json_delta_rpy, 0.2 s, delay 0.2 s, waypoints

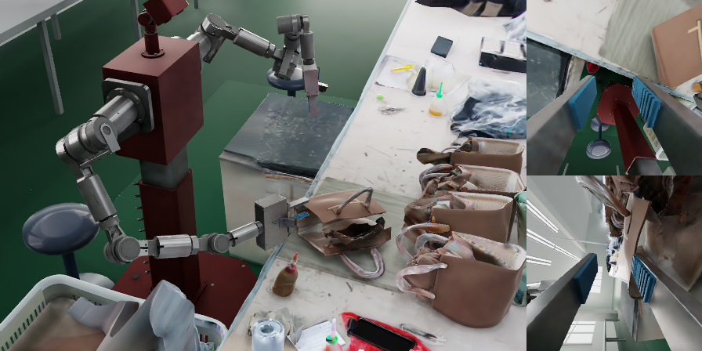R 484 -37 163, 53 84 -5, 8 -11 -99, 40. L 400 325 293, 15 -8 -98, 35 -93 13, 41. Camera 885 -1471 1295, -29 77 -56, 94 35 0

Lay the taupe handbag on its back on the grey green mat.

{"right": {"position": {"x": -2.9, "y": -5.3, "z": 5.2}, "rotation": {"roll": -0.3, "pitch": 1.0, "yaw": -0.3}, "grip": 0.55}, "left": {"position": {"x": 0.2, "y": 0.0, "z": 0.3}, "rotation": {"roll": 0.1, "pitch": 0.0, "yaw": -0.1}}}
